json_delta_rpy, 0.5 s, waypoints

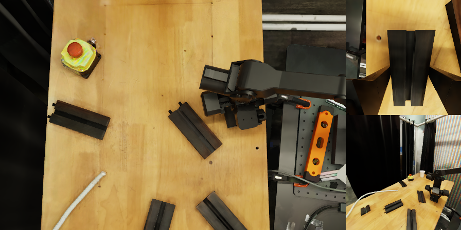R 371 -43 31, -1 -1 -100, 94 35 -1, 59. Camera 501 217 1124, 3 -18 -98, -99 -14 0

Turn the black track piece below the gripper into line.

{"arm": {"position": {"x": 0.6, "y": 0.2, "z": -13.9}, "rotation": {"roll": -0.1, "pitch": 0.1, "yaw": 0.2}, "grip": 0.55}}
